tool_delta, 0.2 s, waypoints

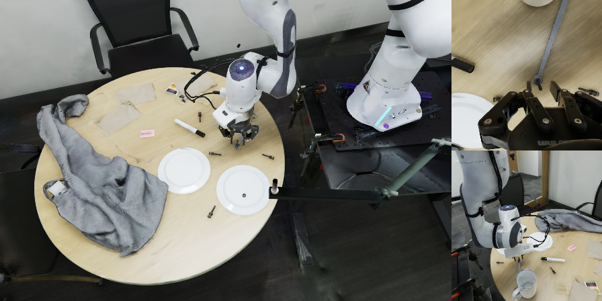R 43 883 597, 0 100 0, 99 0 -15, 41. Camera 925, 0 85 53, 100 0 0

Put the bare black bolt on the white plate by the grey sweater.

R501501499500500500499
